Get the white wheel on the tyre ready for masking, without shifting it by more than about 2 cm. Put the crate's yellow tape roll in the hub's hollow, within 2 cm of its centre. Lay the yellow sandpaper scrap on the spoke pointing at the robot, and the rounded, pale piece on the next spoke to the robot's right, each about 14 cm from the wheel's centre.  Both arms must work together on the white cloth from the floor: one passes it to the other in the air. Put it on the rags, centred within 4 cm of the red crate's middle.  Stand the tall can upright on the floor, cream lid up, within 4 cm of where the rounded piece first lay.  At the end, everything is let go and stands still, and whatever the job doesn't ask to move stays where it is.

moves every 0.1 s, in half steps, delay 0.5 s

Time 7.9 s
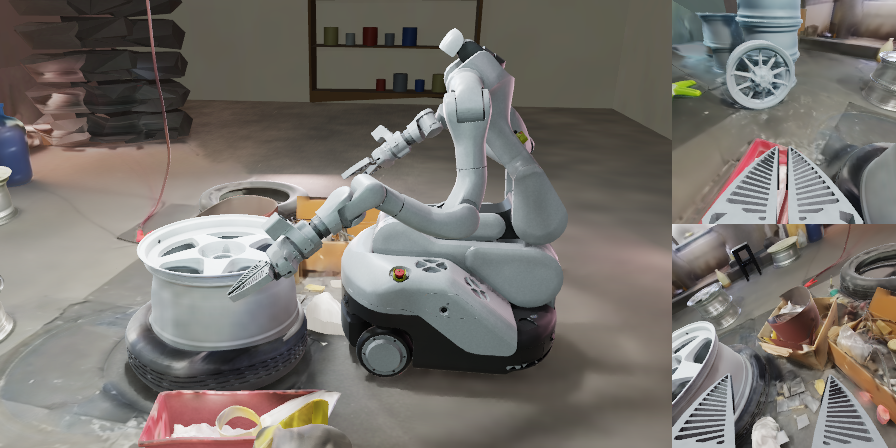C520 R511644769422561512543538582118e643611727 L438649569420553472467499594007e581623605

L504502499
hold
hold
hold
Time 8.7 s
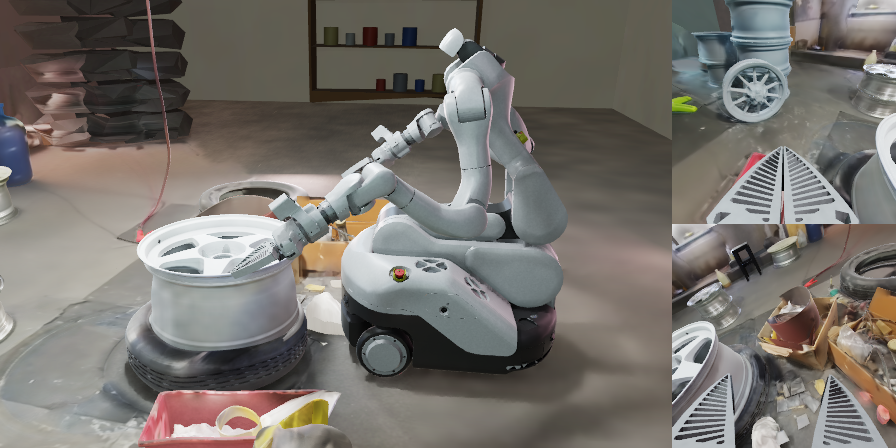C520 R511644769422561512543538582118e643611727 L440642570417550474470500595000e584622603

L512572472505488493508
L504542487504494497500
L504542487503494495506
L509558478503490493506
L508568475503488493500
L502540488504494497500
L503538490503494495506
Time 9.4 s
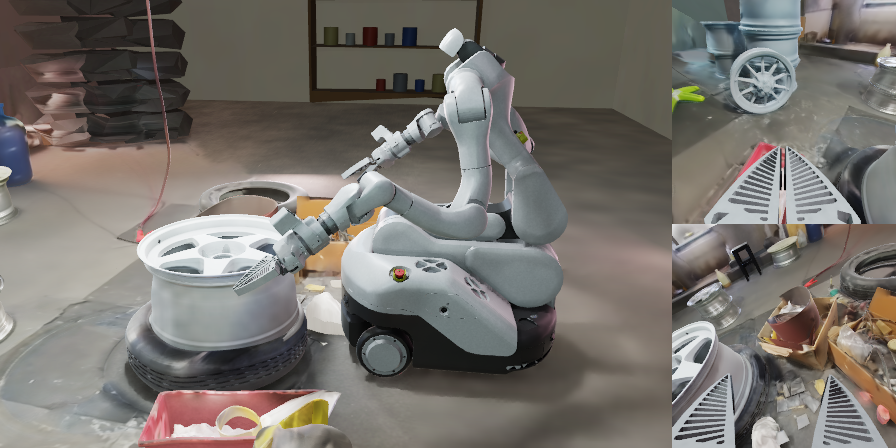C520 R511644769422561512543538582118e643611727 L441651566421553471465499594004e585623605

L505552479503490495506
L506566473503488493500
L504540483503494495500
L504538483504494497507
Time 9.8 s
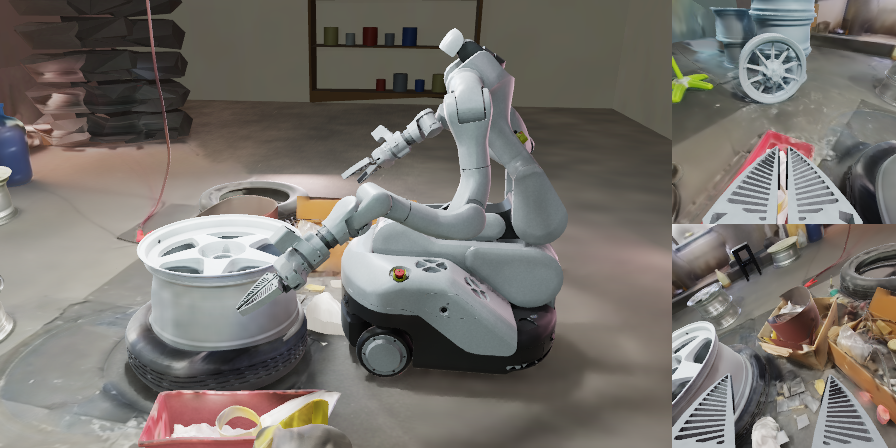C520 R511644769422561512543538582118e643611727 L444663561426558467459499591010e584623607

L505554479503490495507
L508566475503488493500
L502538486504492497500
L502538484503492495507
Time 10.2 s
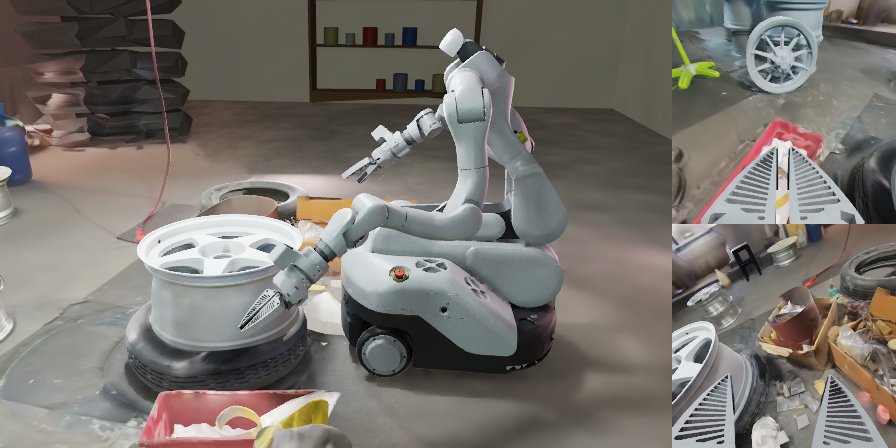C520 R511644769422561512543538582118e643611727 L445672558430561464454499589013e582624608

L505554477503490493507
L506564473503490493500e477498495
L506564473503488495506
L506564473503488495506
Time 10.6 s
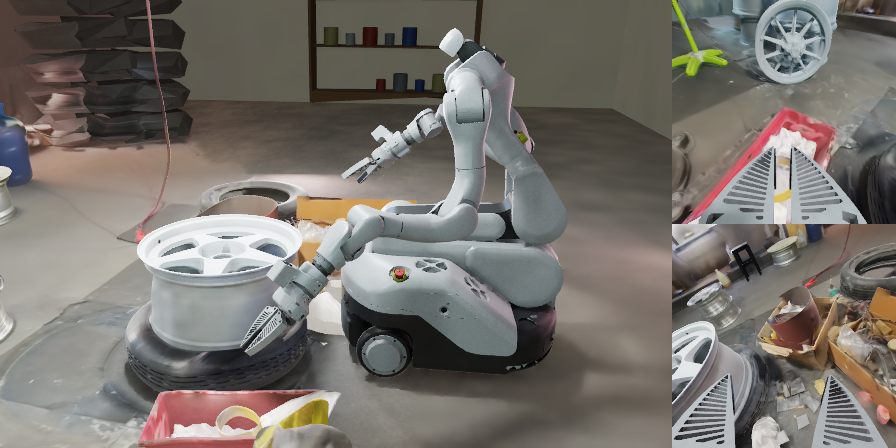C520 R511644769422561512543538582118e643611727 L447683554434565461448499585019e579624609

L505558477503490495500
L502536484501494496500
L500526484502494498507
L500528484502494498507
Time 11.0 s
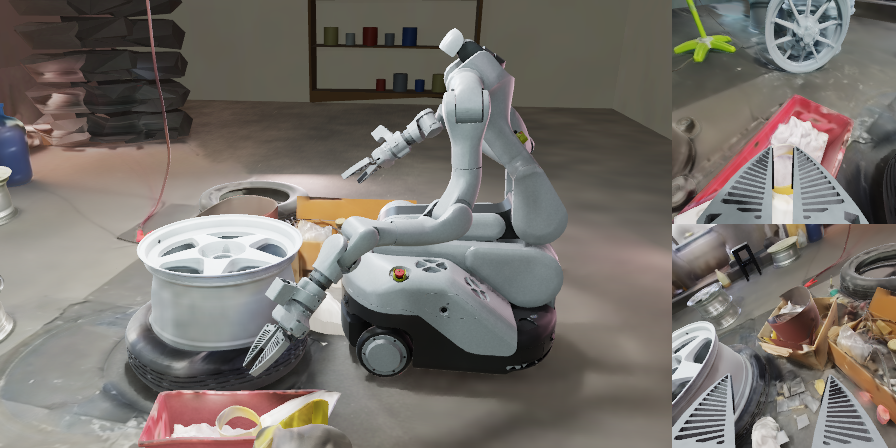C520 R511644769422561512543538582118e643611727 L449697548442569458441499581028e575624609

L500528486502494498500
L498520488
L496514488500496498500
L497512490
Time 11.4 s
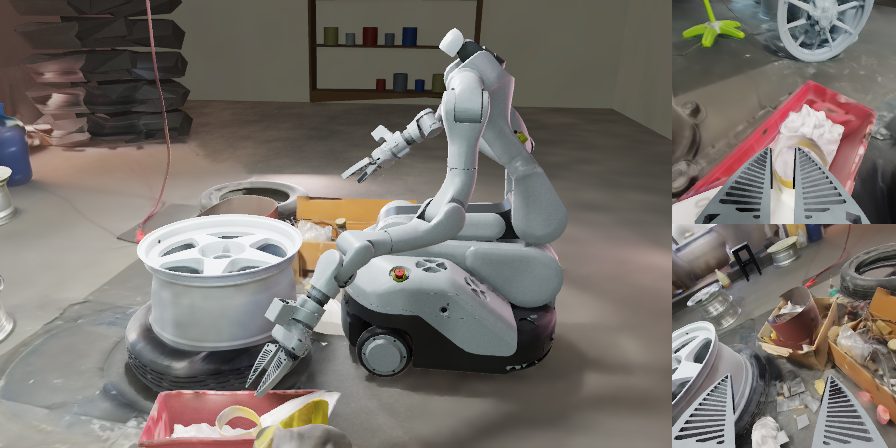C520 R511644769422561512543538582118e643611727 L450705545445572456437500578032e572623609

L495508493
L499508494500498500500
L497508494
L495508495500498498500
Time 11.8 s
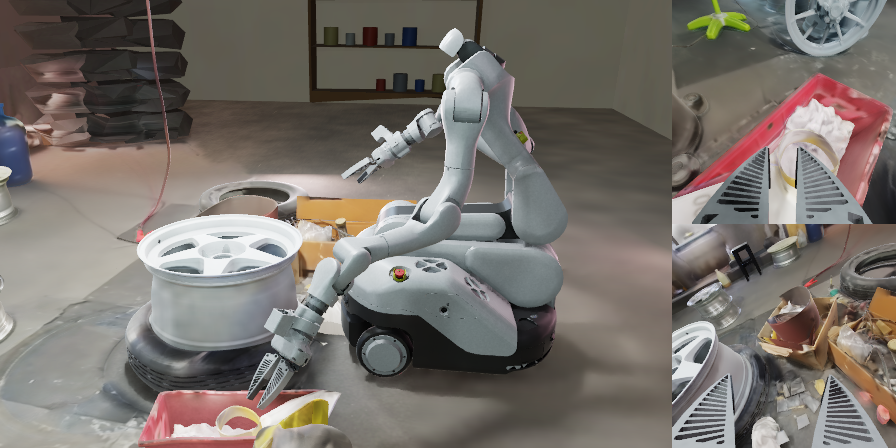C520 R511644769422561512543538582118e643611727 L451710543449573455435500576035e569623608

L497508494
L495502497
L495498497
L495496497
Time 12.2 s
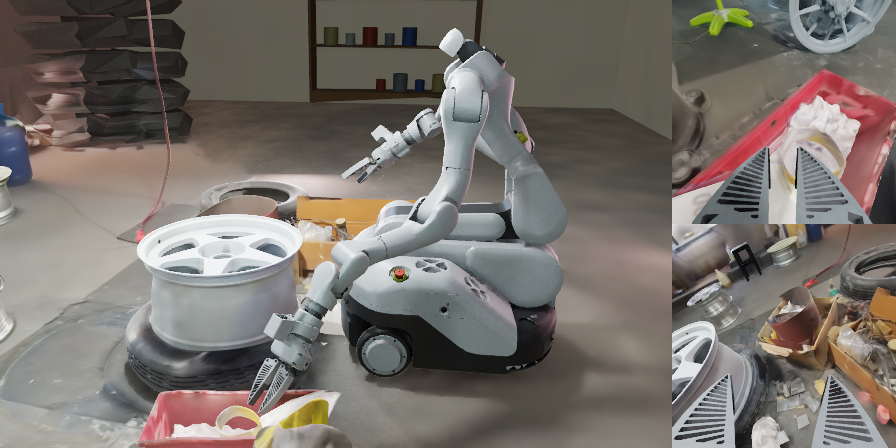C520 R511644769422561512543538582118e643611727 L452713542450574455434500575035e567622608

L496498499
L496498499
L496498499
hold
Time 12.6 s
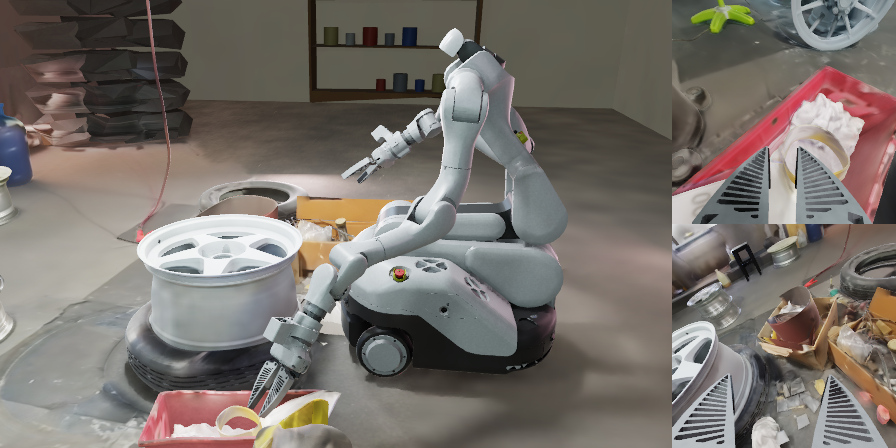C520 R511644769422561512543538582118e643611727 L452714541451574455433501574035e566622607

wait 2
L493528495
L486556488
L487546492
L478540487
L471552480
L475536483
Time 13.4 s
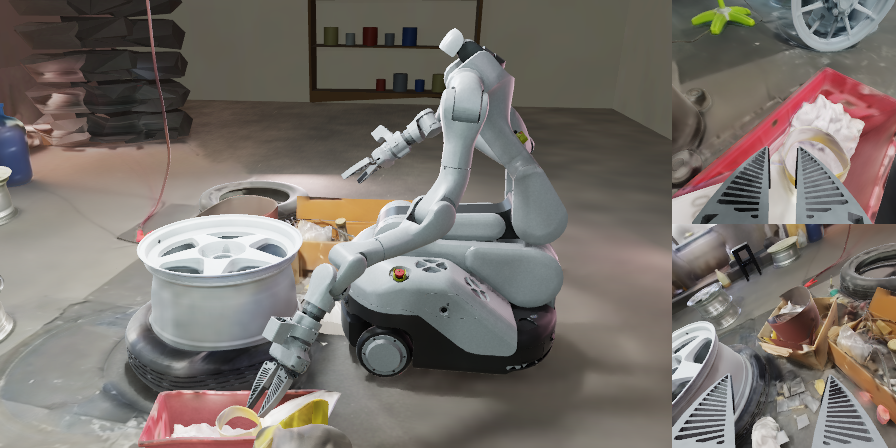C520 R511644769422561512543538582118e643611727 L451718540451574454433501574035e563621606

L485510494502500502495
L494500501502500500495
L498500500500500500492
L500502502500500500492
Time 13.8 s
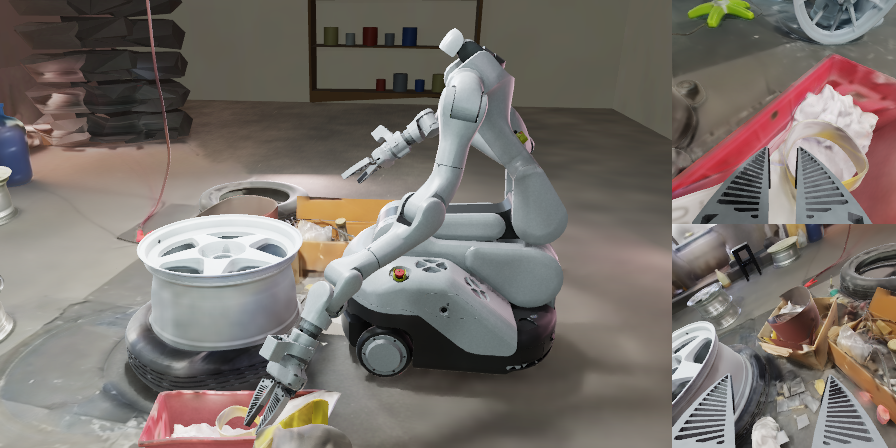C520 R511644769422561512543538582118e643611727 L448727537451574454433501574035e556617602

L500500502500500500492
L500500502500500500492
L504504501500500498492
L505504503500500498492
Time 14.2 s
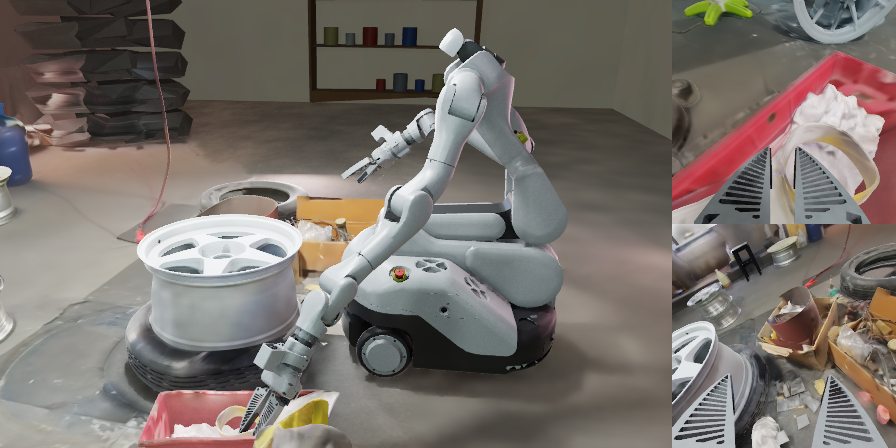C520 R511644769422561512543538582118e643611727 L446728536450574455433500574028e549612599

L503502504500500500494
L500502502500500500495
L502502500500500500495
L500500500500500500495
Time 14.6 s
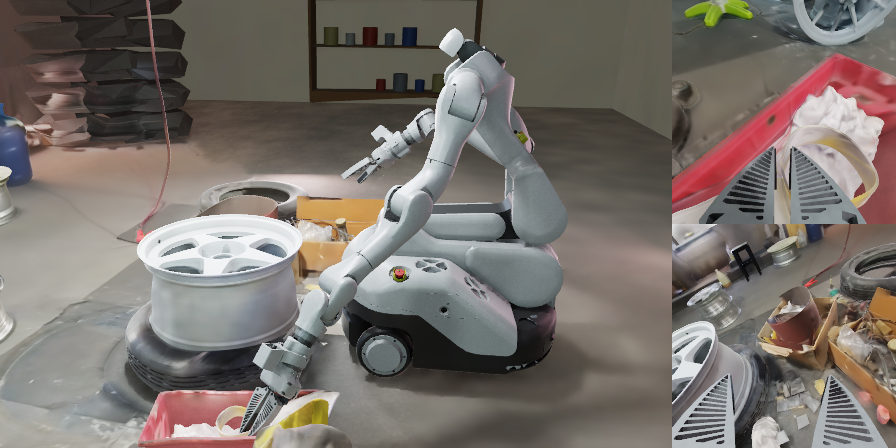C520 R511644769422561512543538582118e643611727 L446728536450574454433501574015e549612599

L498498500500500500495
L500500500500500500495
L498466498500500500506
L500454498
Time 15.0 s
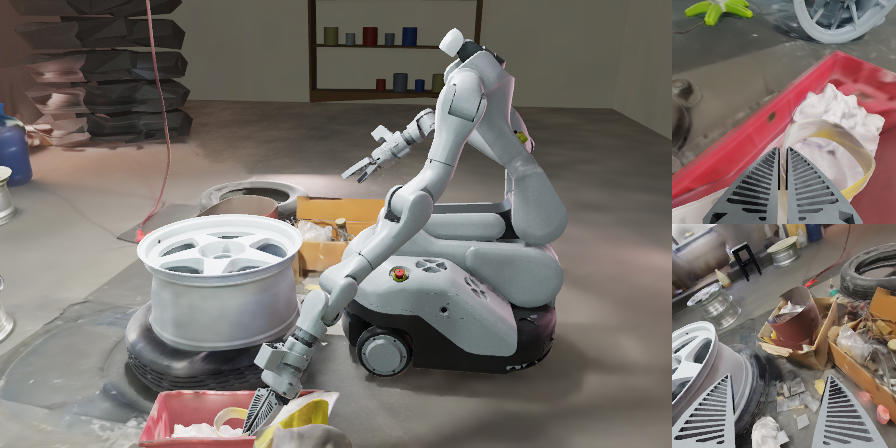C520 R511644769422561512543538582118e643611727 L446728536450574454433501574008e549613599

L506432501
L509412505500502500500
L505394507
L508398515498506502500
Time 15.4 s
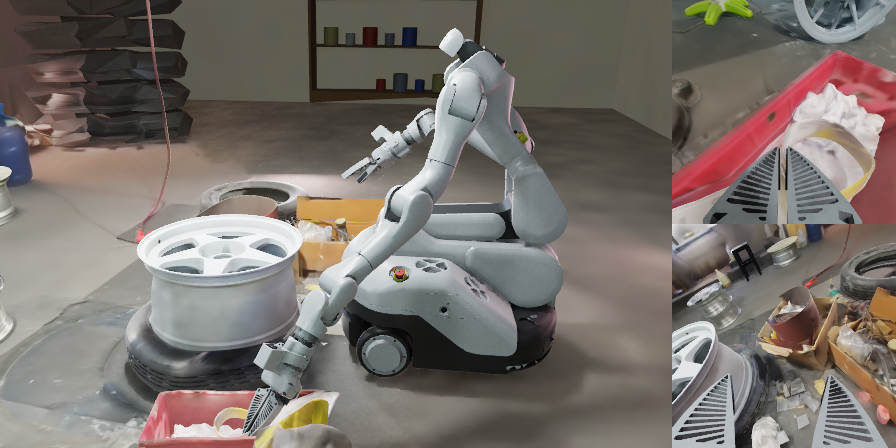C520 R511644769422561512543538582118e643611727 L445724536450574454433501574008e553615601

L503396522497512507500
L504398528495516507500
L503398532495516509500
L501398536495518509500
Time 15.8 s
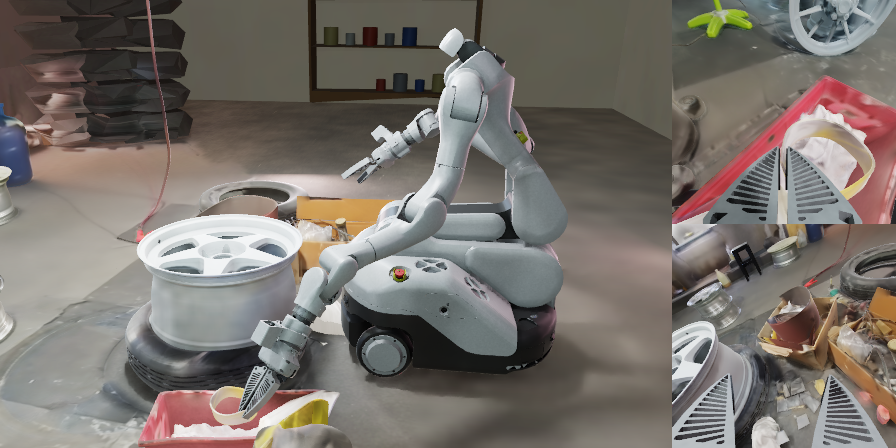C520 R511644769422561512543538582118e643611727 L445708537449573455434501575008e561619604

L501400534493518509500
L501398532493518507500
L499396533493518507500
L498392531493518509500
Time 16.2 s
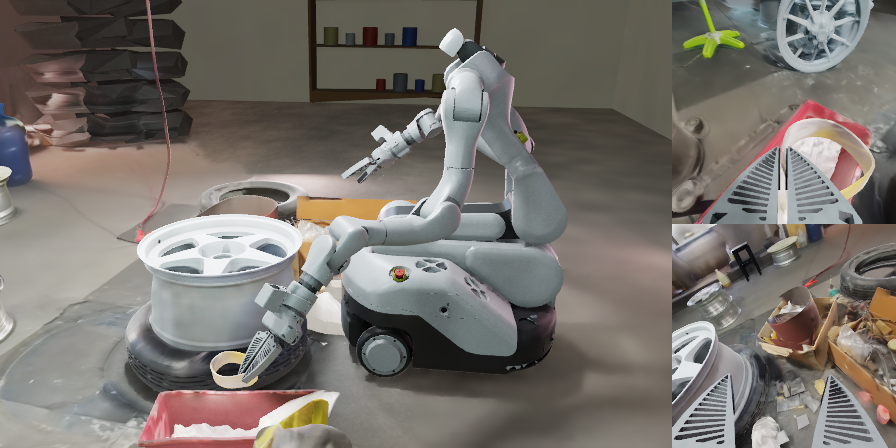C520 R511644769422561512543538582118e643611727 L445686542441569458442499581008e570622604

L500392528493516509500
L500394528493516509500
L498392529495518509500e517480463
L500436514497510505500e512484472
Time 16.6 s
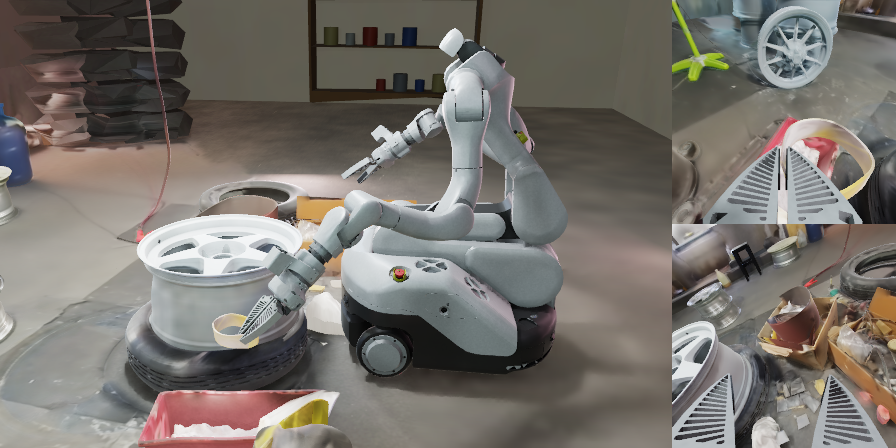C520 R511644769422561512543538582118e643611727 L445666550432564464453500588008e577621602

L503478495
L503498495
L502498498
L502496498
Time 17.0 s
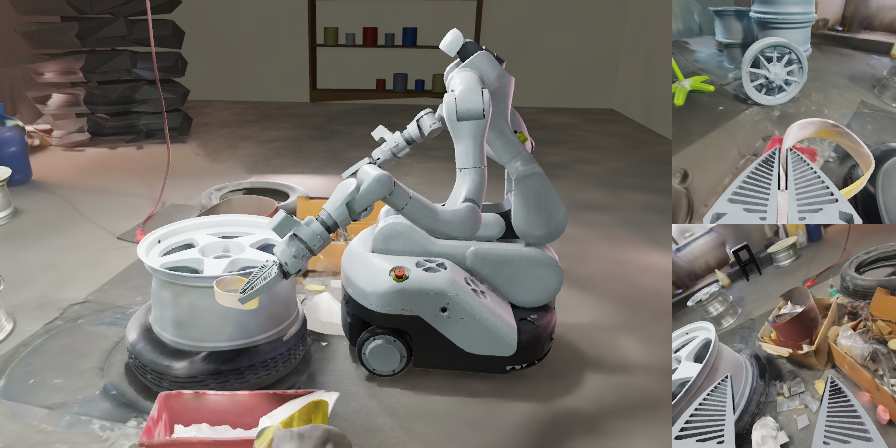C520 R511644769422561512543538582118e643611727 L445643558423558472465499594008e581619597

L502496498
L501498496
hold
hold
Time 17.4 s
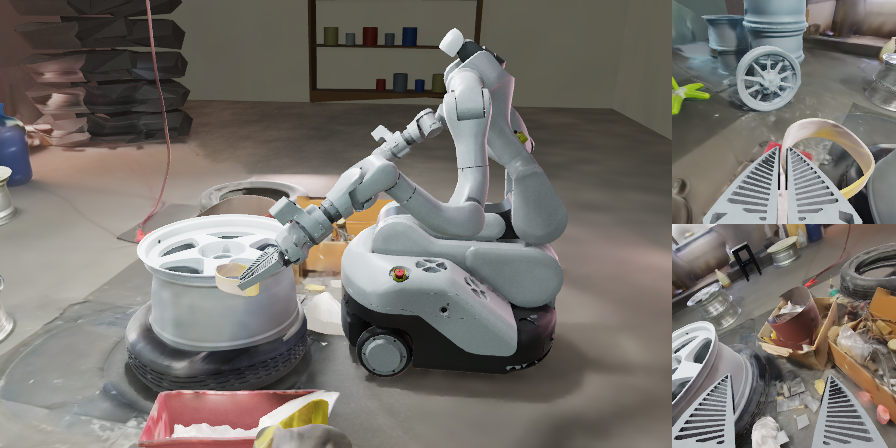C520 R511644769422561512543538582118e643611727 L445642558423557472466500594008e581618595

hold
hold
L490500512500502502500e498500500
L464498546502508502500e482498499
L431496593507516503500e459496496
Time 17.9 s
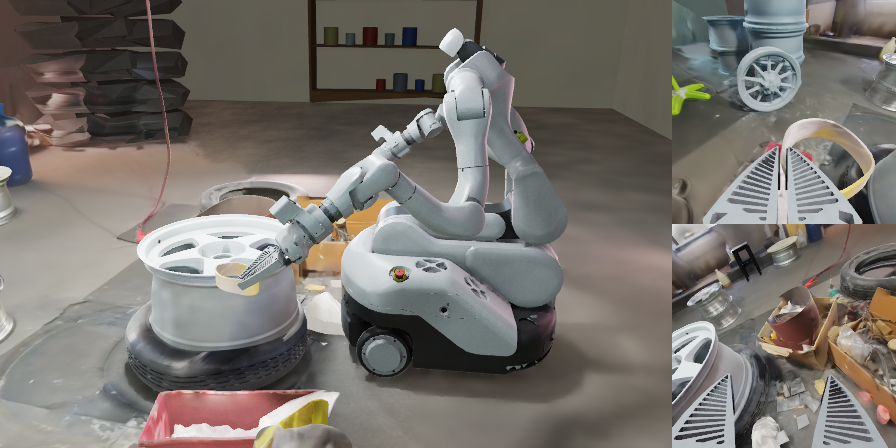C520 R511644769422561512543538582118e643611727 L445641557423557471466500594008e580618595

L402486632511524504500e435492495
L389478664511530504500e419488496
L384470689509532505500e407480498
L393466704507534503500e399472499
L407466706504536499500e393462500
L426470699502534498500e393454500
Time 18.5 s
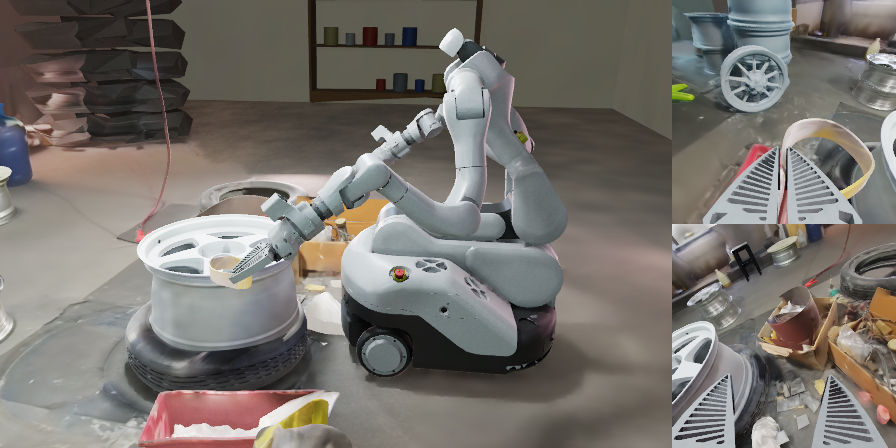C520 R511644769422561512543538582118e643611727 L431642579420558486479495598008e572616594

L444478680497532494500e399446501
L462490651493528493500e405442502
L473496619491522491500e415438502
L485506589488516490500e426438503
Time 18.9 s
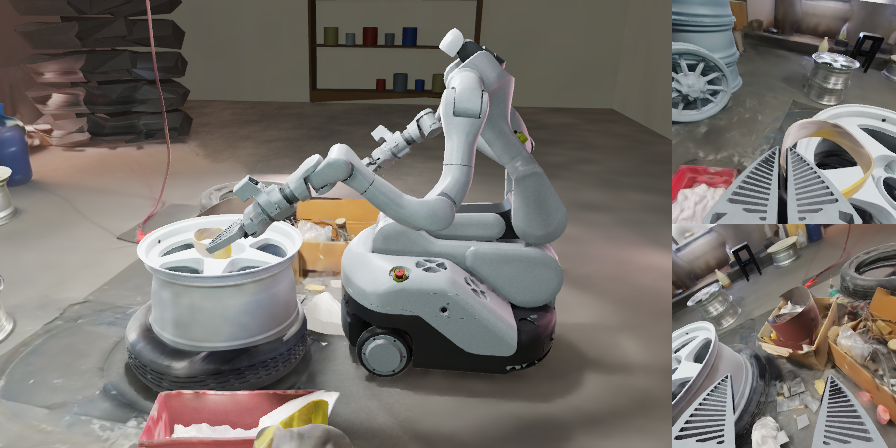C520 R511644769422561512543538582118e643611727 L415639617420559508502490599008e556612594

L488510558486512490500e436442503
L491512532487508492500e450448501
L492510513489506494500e462456500
L492506501491502495500e472466500
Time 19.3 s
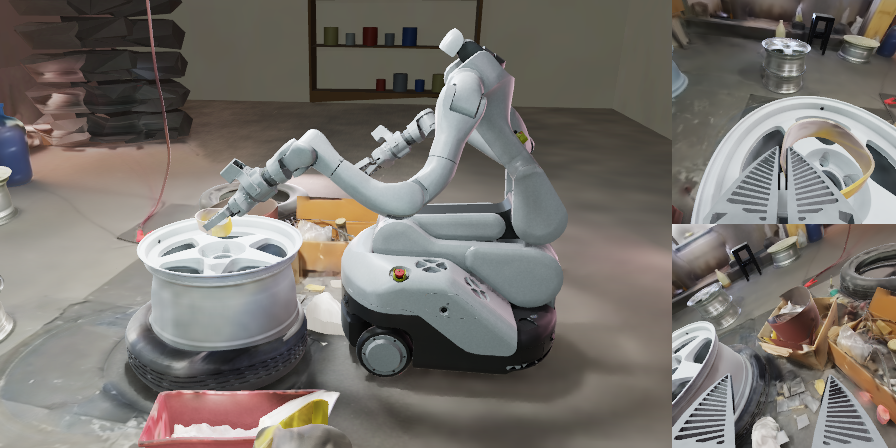C520 R511644769422561512543538582118e643611727 L409641652428565523523492597008e537601595

L493500497494500499500e482478501
L492496497e492490499
L494496499
L496496501
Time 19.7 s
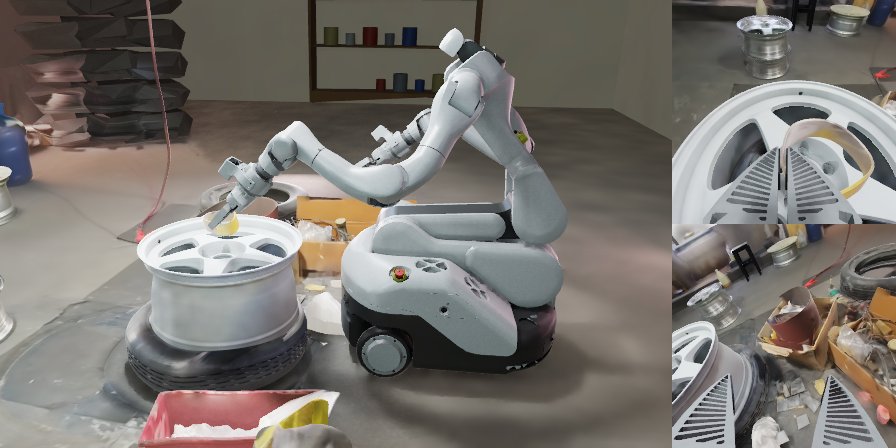C520 R511644769422561512543538582118e643611727 L410646662435573522531498595008e527592595

L496496501
L496496501
hold
hold
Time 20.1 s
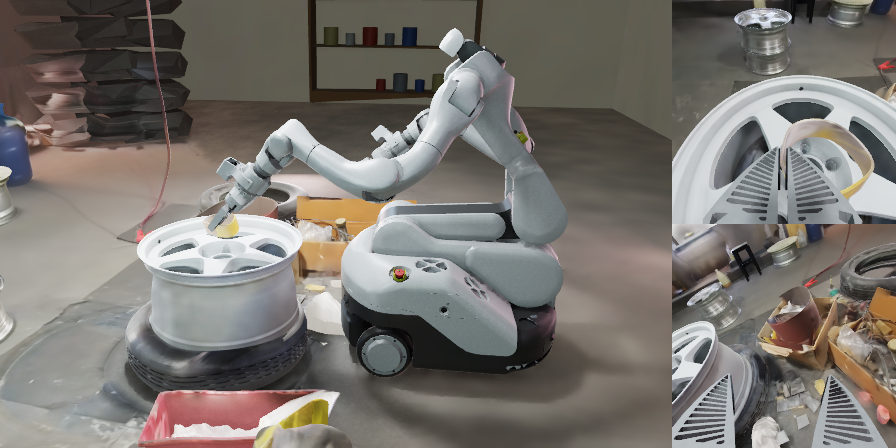C520 R511644769422561512543538582118e643611727 L409646662436574520531501595008e524589595

hold
L500530500
L500560500
L504562497
L504562497e503498493
L504568497e503500495
L501554492
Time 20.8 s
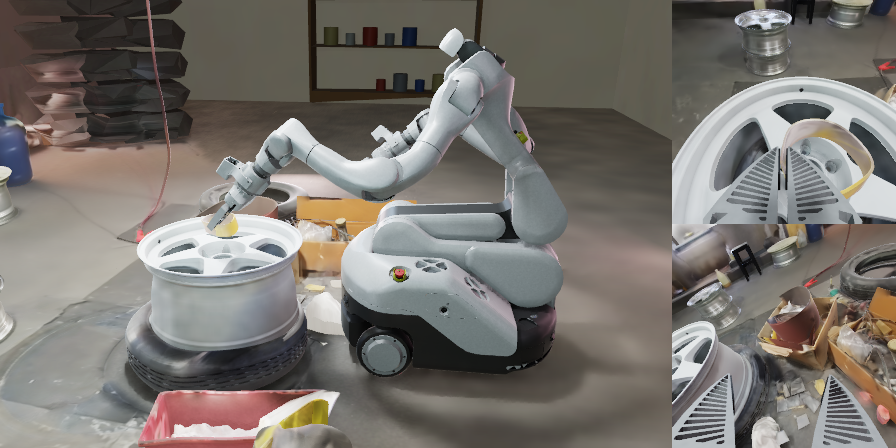C520 R511644769422561512543538582118e643611727 L408649662435573520531501595008e524589595

L501542496
L504532499
L504524501
L502514502500500498514
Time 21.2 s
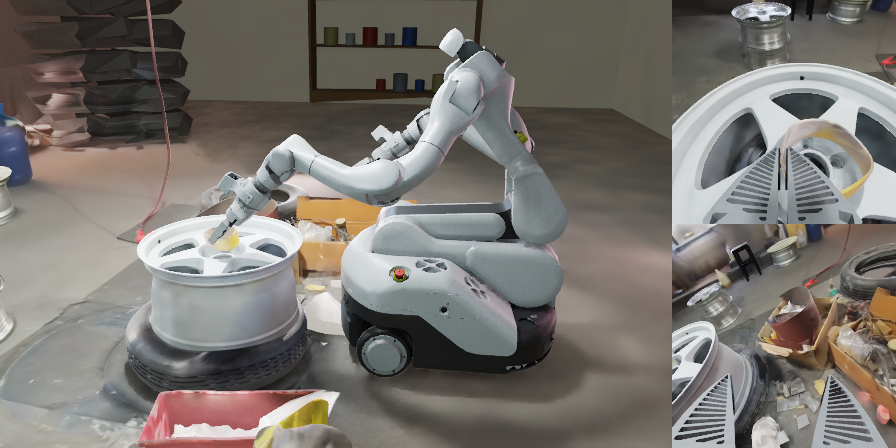C520 R511644769422561512543538582118e643611727 L408660662436574520531501595008e525590595

L503508504500500498513
L503502504500500500509
hold
hold
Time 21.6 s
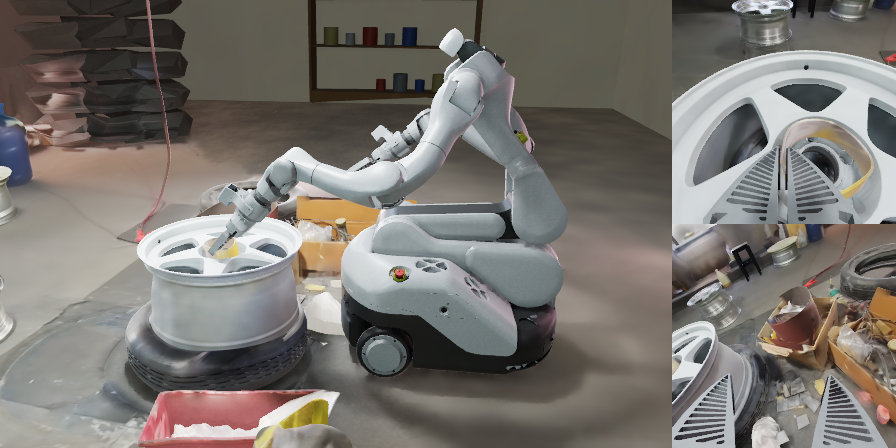C520 R511644769422561512543538582118e643611727 L408666661435574520531501595008e526590595

L502502500
L504460499
L504418499
L516402502503510508527
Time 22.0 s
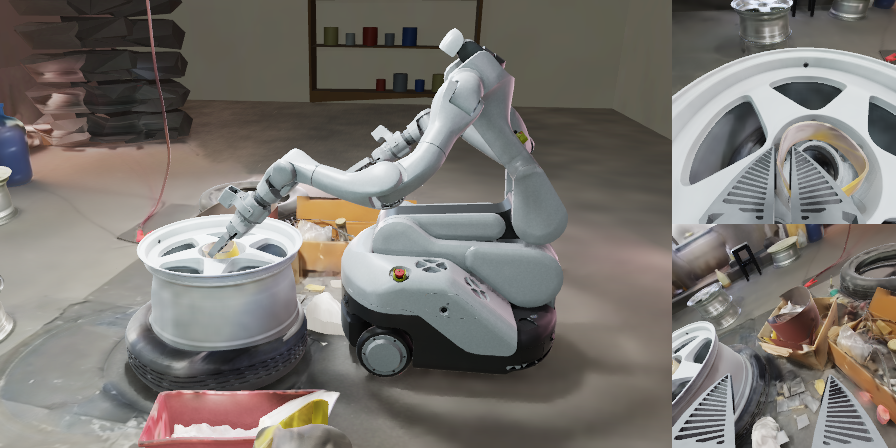C520 R511644769422561512543538582118e643611727 L408667662436574520530501595019e526590595

L526404500506518513527
L547422491508524515540
L557428490509526517540
L559432487507526519540
L559434489507526521540
L539468490504516512532e550454454
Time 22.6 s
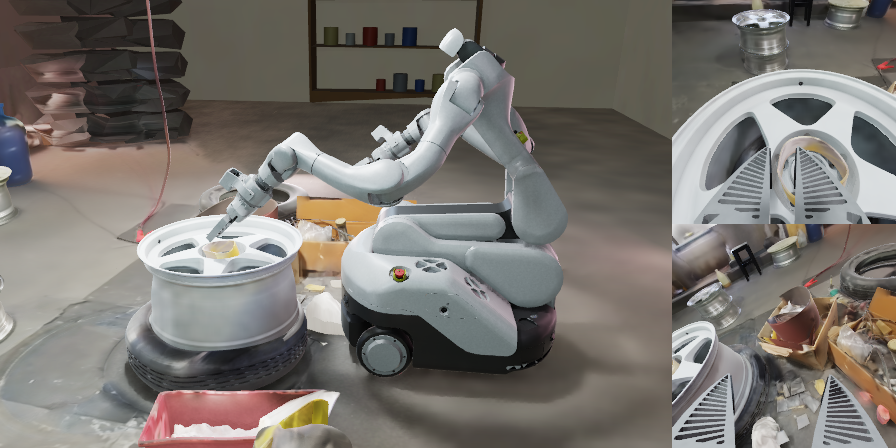C520 R511644769422561512543538582118e643611727 L412646662433569528538500593050e531586586

L521504495500506500517e516476484
L506504501500502498506
L503498504
L503498504
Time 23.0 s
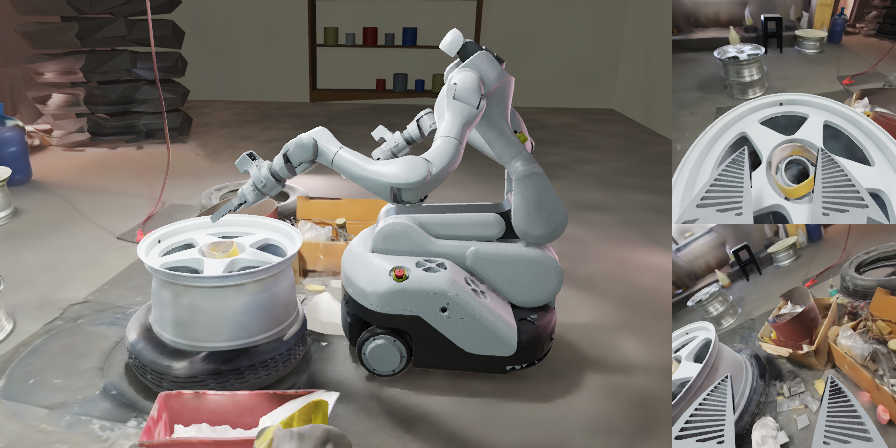C520 R511644769422561512543538582118e643611727 L421632660430557543552500585102e541580575

L503498504
L501498504
hold
hold
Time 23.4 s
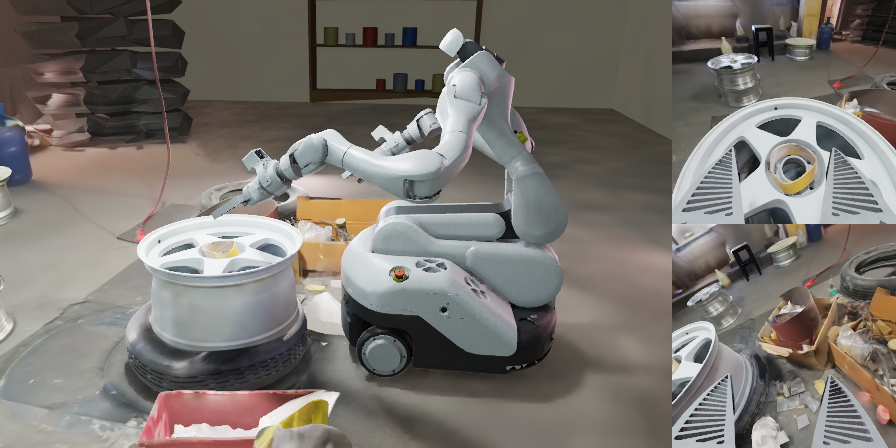C520 R511644769422561512543538582118e643611727 L424632659431557544554501584118e546576571

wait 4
R492500497500498502500e499502504
R470498486499494506500e492510513
R437494469496488513500e482520527
R406488453495482519500e472528543
R384484438498474525500e462534556
R369480422500468528500e453536568
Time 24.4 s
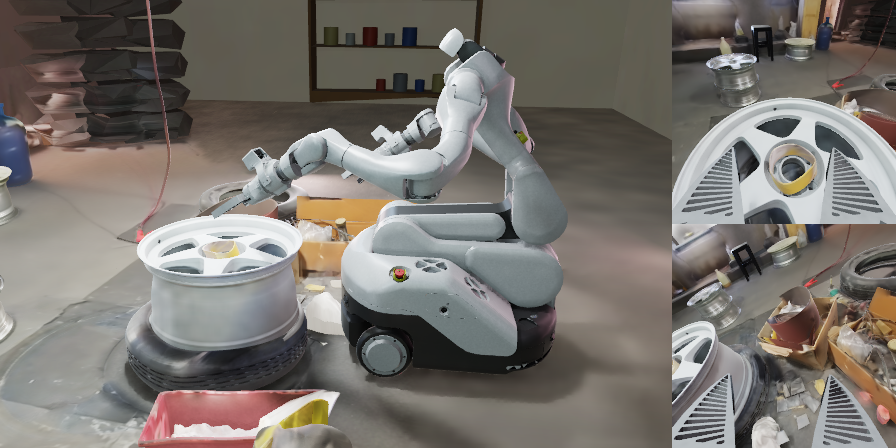C520 R510644769422561512542538582118e643612728 L424632659431557544554501584118e546576571

R367480404504462528500e443536579
R371486390512456529500e433534591
R383498380520450529500e427526598
R407516376526444526500e422516602
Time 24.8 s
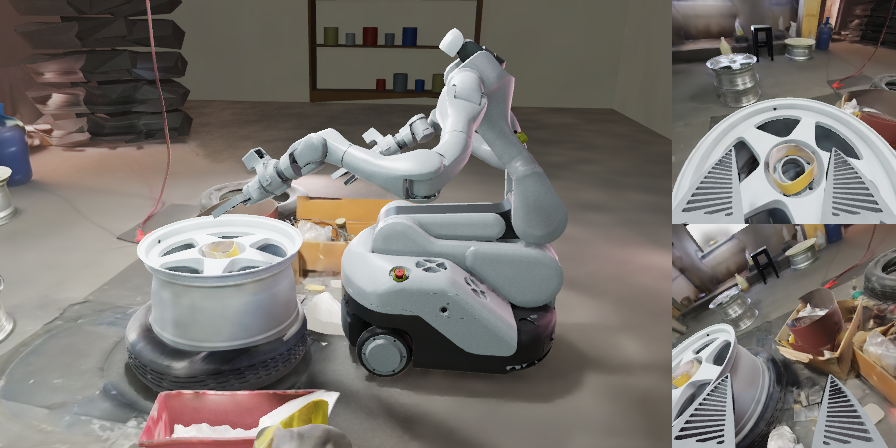C520 R490643756413549496523546586118e637617737 L424632659431557544554501584118e546576571

R434540384536440523500e417506607
R463570402543436520500e415494610
R492602432549436515500e419480607
R519630477554436508500e422468604
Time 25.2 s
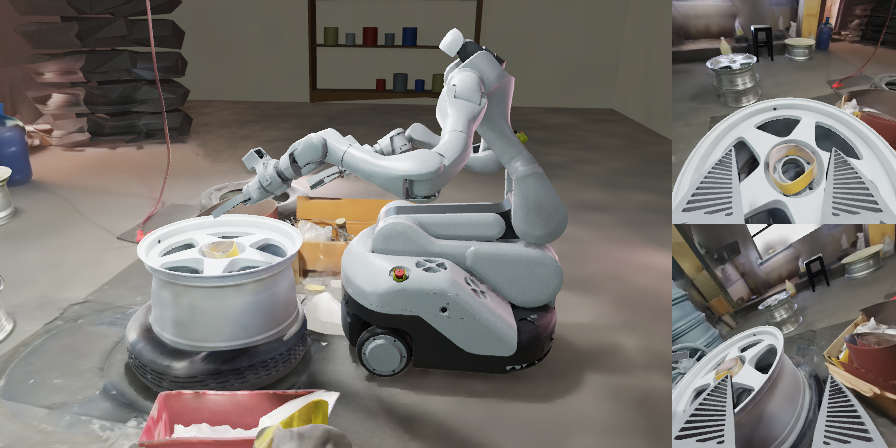C520 R467643731411534469484540590118e625621754 L424632659431557544554501584118e546576571

R543648528559438503500e430458599
R561656582560442497500e438450590
R573652623557448490500e449446580
R578634656555456486500e458446569
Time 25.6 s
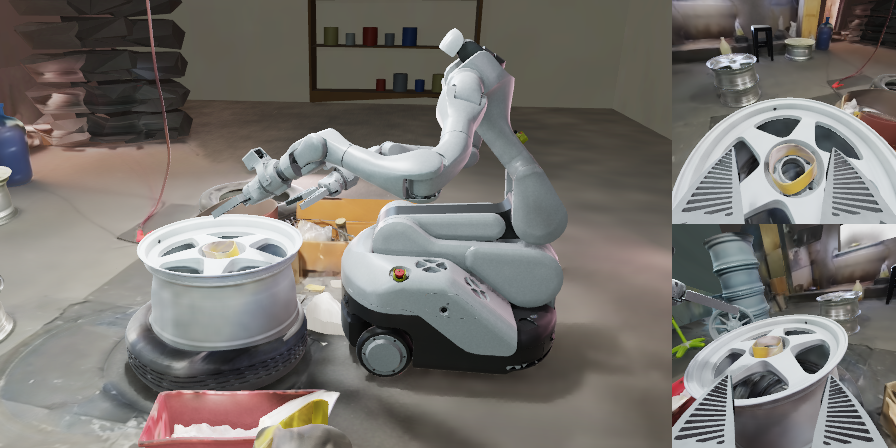C520 R464658712425536444445514582118e612620771 L424632659431557544554501584118e546576571

R573606669548464485500e468448557
R568578660540472484500e476454546
R551550630530480487500e483464533
R528524583517488493500e491478520
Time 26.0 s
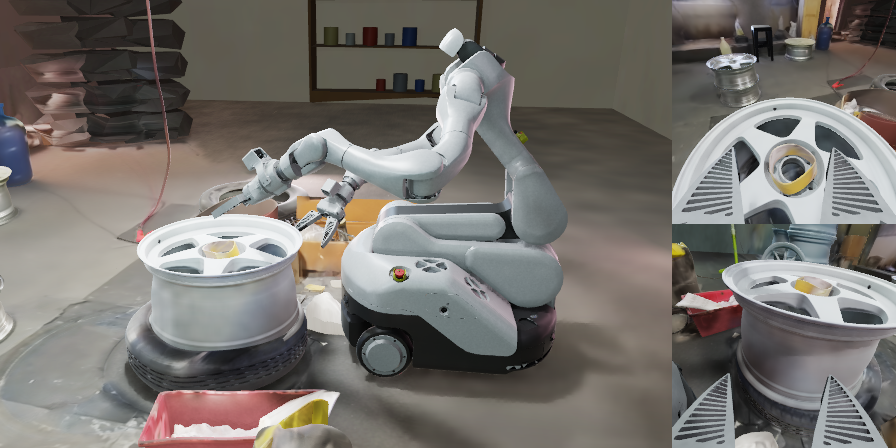C520 R479691723455563437415490551118e600612789 L424632659431557544554501584118e546576571

R509506535508496499500e495492509
R501502510
hold
hold
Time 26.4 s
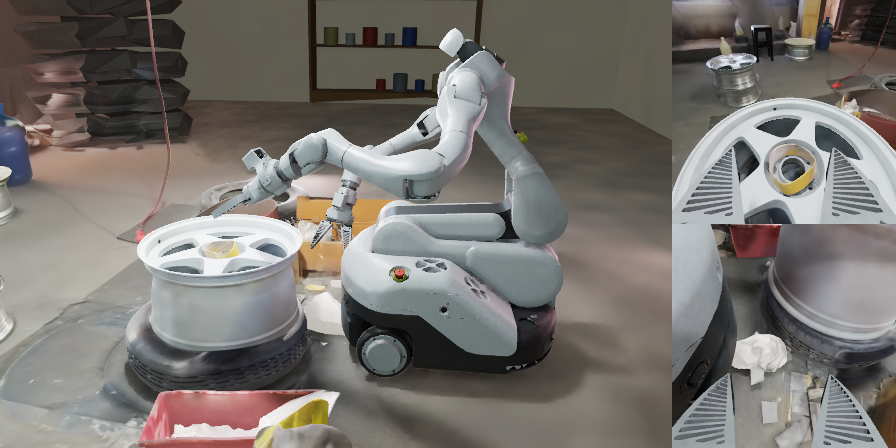C520 R495710755476584451404489527118e595604798 L424632659431557544554501584118e546576571

hold
L501500506502500502500e500500500
L502498526506506501500e496498501
L503496550510514503500e486492504
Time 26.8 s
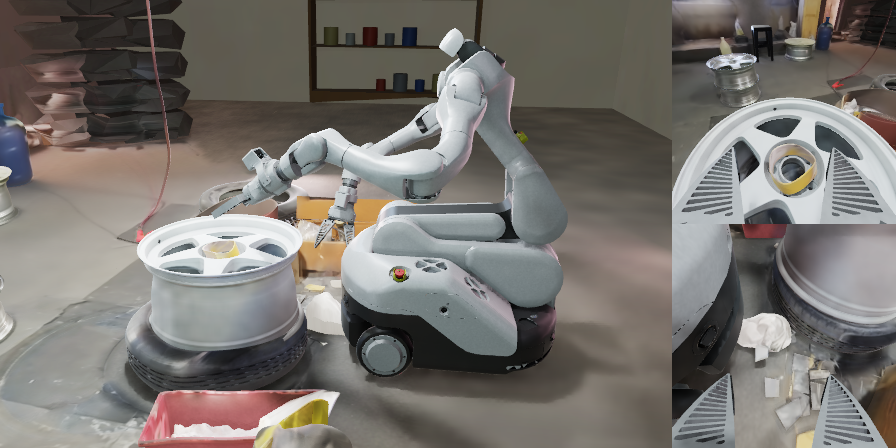C520 R495710758477585452404489526118e595602800 L424632659431557544554501584118e546576571

L500484567513520506500e481486505
L501474577517524508500e477482505
L510468581520530509500e475478506
L520466578518534512500e473474506
L534464568518538513500e475472506
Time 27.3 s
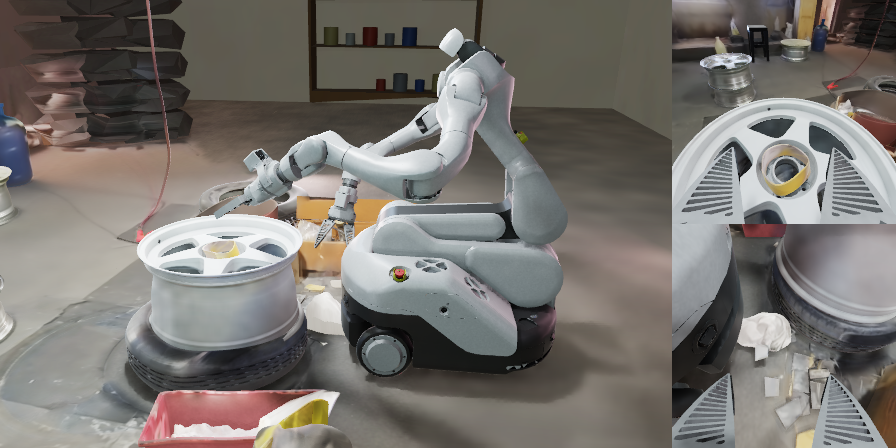C520 R495710758477585453404488526118e595602800 L425633665434556551559496581118e544575572

L548464554516542516500e476470503
L564472535514544516500e478470503
L577476515511544517500e482470503
L588484493507546517500e486470500
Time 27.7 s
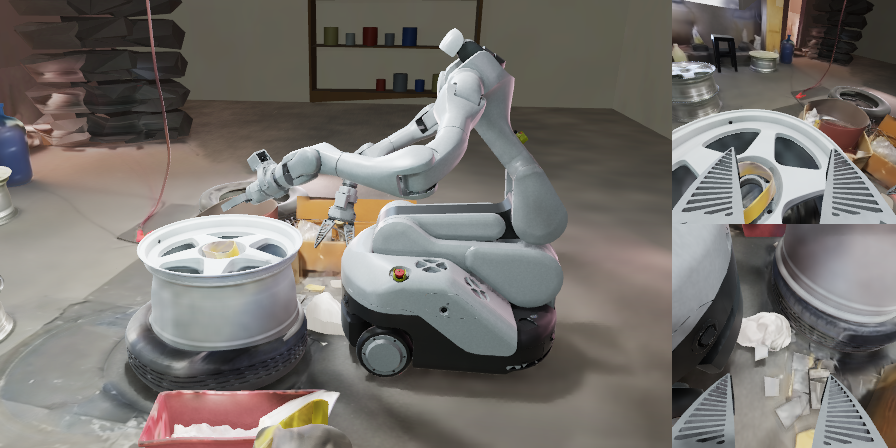C520 R495710758477585453404488526118e595602800 L431632682446546571576489565118e540572573

L599494475504546516500e490472499
L601502459502542516500e493474497
L598506449498540514500e495476497
L589508444498536512500e497478496
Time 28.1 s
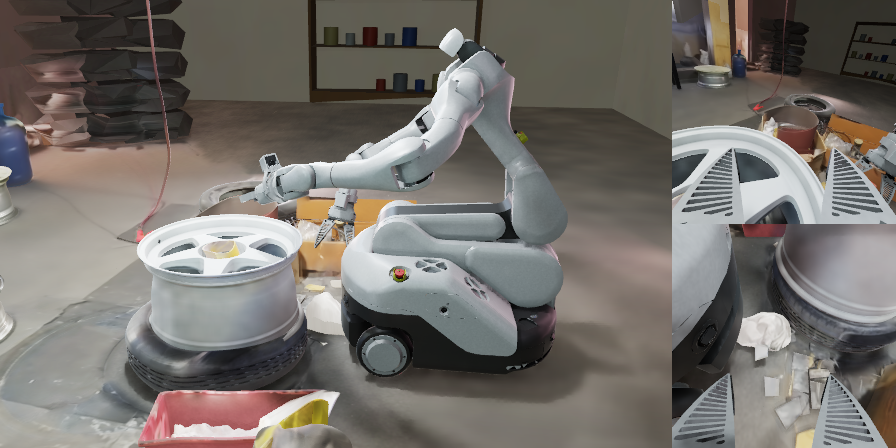C520 R495710758477585453404488526118e595602800 L447631691470534589593489535118e535567574

L575510447497528510500e499484496
L556508455497520508500e501486496
L532502471499512504500e502492498
L508498487499506504500e500496500
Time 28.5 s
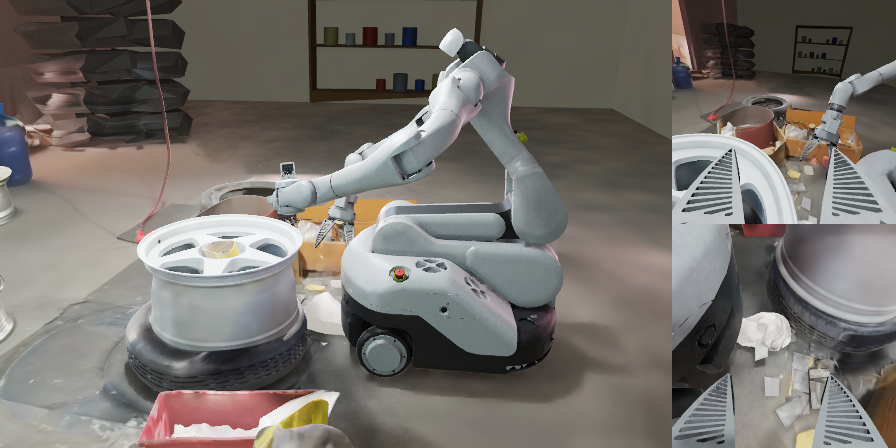C520 R495710758477585453404488526118e595602800 L470634684498532595600496503118e533563574

L499498496
hold
hold
hold
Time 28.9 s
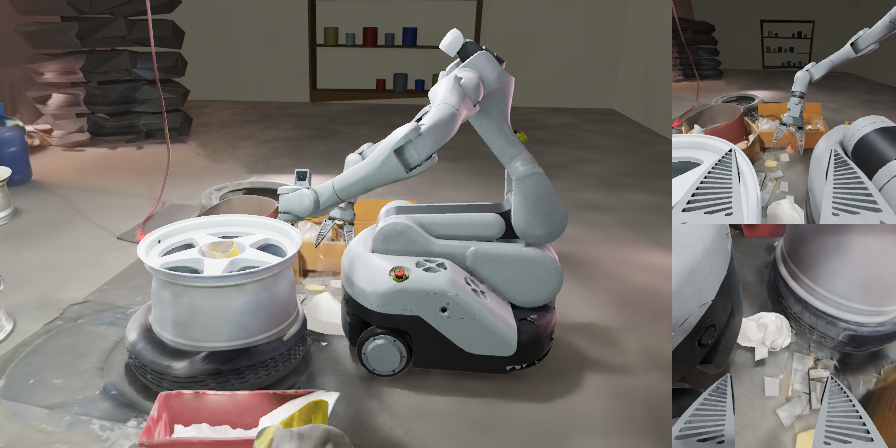C520 R495710758477585453404488526118e595602800 L483637675512534593599499487118e533560574

R497504492500496500500e491504495
R488516475505484503500e476514487
R476530447509468509500e454524474
R460534423512456514500e432528466
R452530410517444518500e415524458
R446524411521434519500e404516455
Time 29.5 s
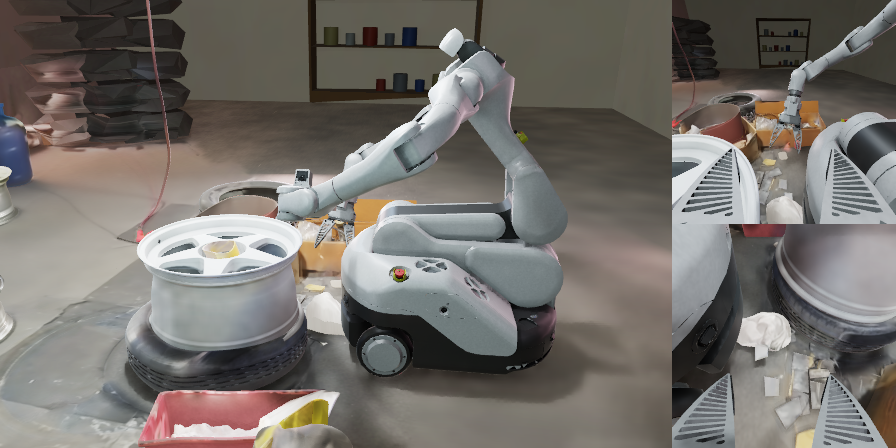C520 R495711759477585453404488525118e593603799 L483637674513534593599500487118e533560574

R446518423523432519500e400506454
R447510445525438517500e407496459
R455502466522450513500e425490469
R465494481516468510500e451490481
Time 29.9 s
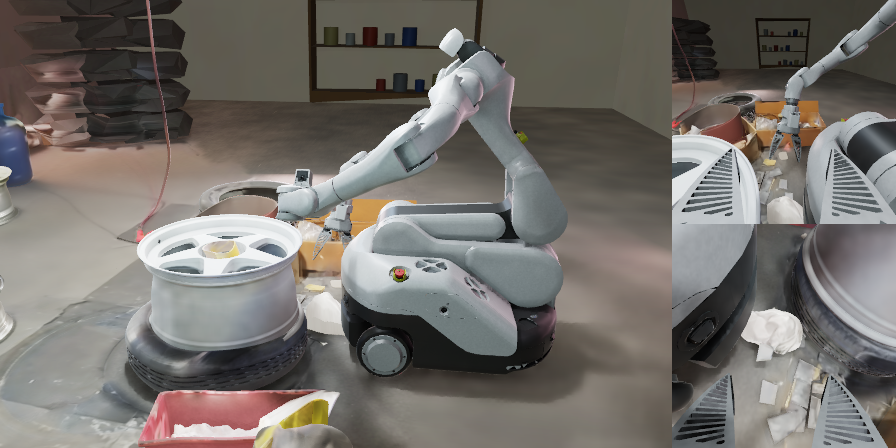C520 R492721747485589457402481494118e583607793 L483637674513534593599500487118e533560574

R480492491507486505500e478494491
R495494497
hold
hold
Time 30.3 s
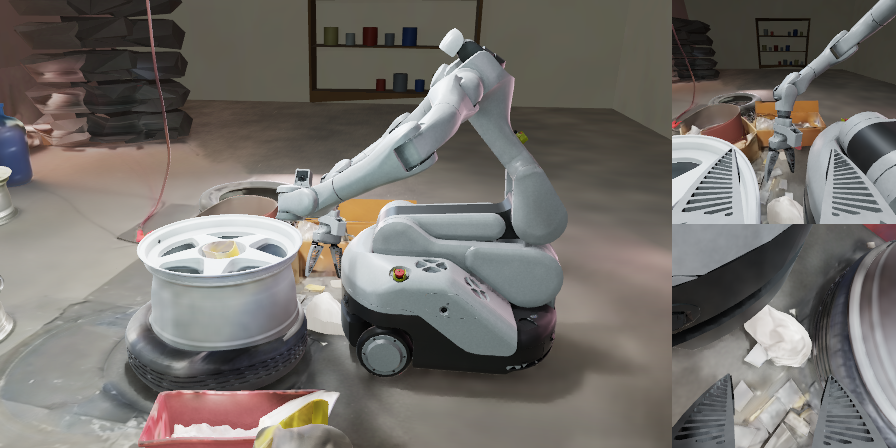C520 R484726737492595469417477450118e568608786 L483637674513534593599500487118e533560574

hold
R499504490502492502500e491498495
R492516471509474509500e475498483
R483526452519452517500e459496472
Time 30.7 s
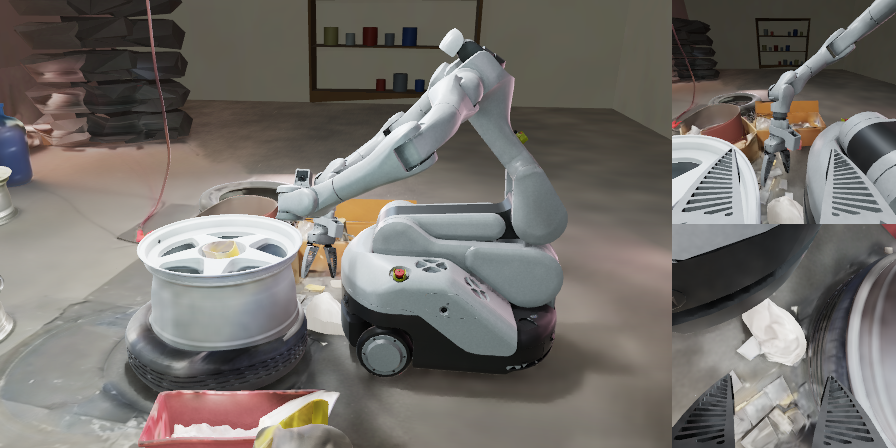C520 R482725736492596472420477445118e563608784 L483637674513534593599500487118e533560574

R471522442524442523500e451490467
R466512446522444523500e453488471
R468500462513462518500e467488481
R481496483503484508500e485494492
R491496495
hold
